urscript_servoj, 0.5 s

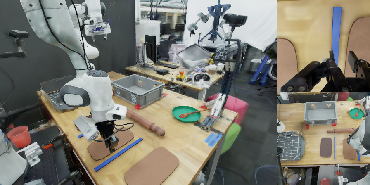R joints 7 19 -10 -157 38 175 -48, 353 -80 74, -1 0 -100, -10 99 0, 32. Camera 219 -526 546, 51 75 -43, 81 -58 -5
servoj([0.1177, 0.3306, -0.1795, -2.7421, 0.6632, 3.0465, -0.8300])
rq_move(163)

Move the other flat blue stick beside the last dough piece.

servoj([0.1004, 0.3404, -0.1695, -2.7356, 0.6613, 3.0532, -0.8332])
rq_move(162)
